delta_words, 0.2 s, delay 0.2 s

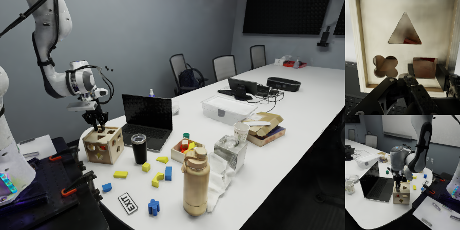R -390 481 843, 10 99 -2, -98 10 17, 37. Camera 629, -1 44 90, 100 2 0

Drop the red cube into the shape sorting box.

R right 8 up 11 near 20 tipaway 0 close 1
